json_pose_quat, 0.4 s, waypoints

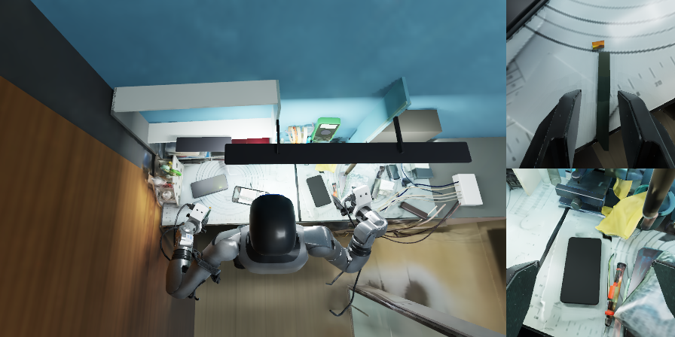R 163 -278 190, 74 32 -59, 35 -93 -6, 82. L 106 265 26, 45 -23 -86, -48 -88 -1, 26. Camera -12 49 1082, 30 0 -96, -2 -100 -1
{"right": {"position": [0.163, -0.278, 0.190], "rotation": [0.107, -0.880, -0.146, -0.438], "gripper": 0.082}, "left": {"position": [0.106, 0.265, 0.026], "rotation": [0.059, 0.934, -0.241, 0.256], "gripper": 0.026}}

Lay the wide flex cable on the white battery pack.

{"left": {"position": [0.101, 0.263, 0.009], "rotation": [0.063, 0.936, -0.240, 0.249], "gripper": 0.027}}
